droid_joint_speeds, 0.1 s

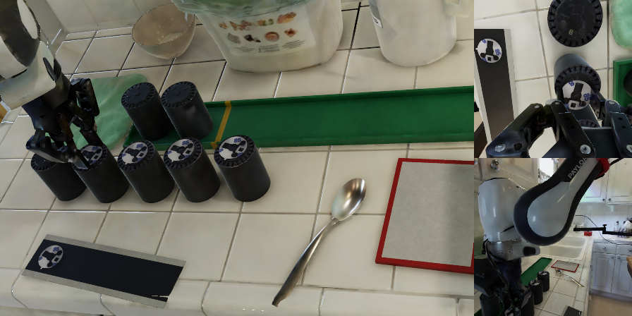R joints 39 41 -3 -99 4 140 132, 541 390 96, 0 -1 -100, 99 -14 0, 38. Camera 0 -202 708, 60 39 -70, 24 -92 -31

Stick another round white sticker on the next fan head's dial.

[0.00, 0.00, -0.01, -0.01, 0.00, 0.01, 0.00, 1.00]
